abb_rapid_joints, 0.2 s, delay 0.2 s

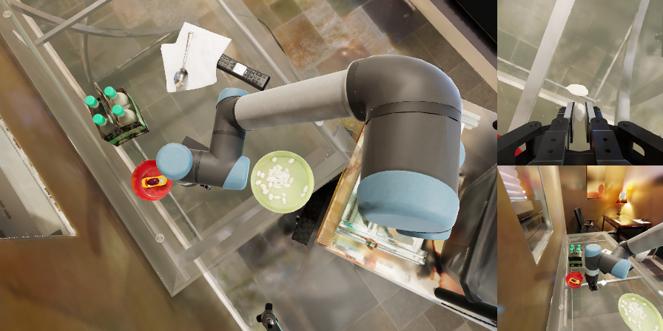R joints -164 -59 106 -136 -90 -250, 527 288 20, -1 0 -100, -100 7 0, 11. Camera 335 338 975, 7 -15 -99, -91 -42 0
MoveAbsJ [-164.2,-59.5,105.8,-136.1,-90.0,-249.9], vmax, fine, tool0;
g_MoveTo 10.9;

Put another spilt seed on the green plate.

MoveAbsJ [-164.1,-63.6,108.9,-135.1,-90.0,-249.9], vmax, fine, tool0;
g_MoveTo 10.7;
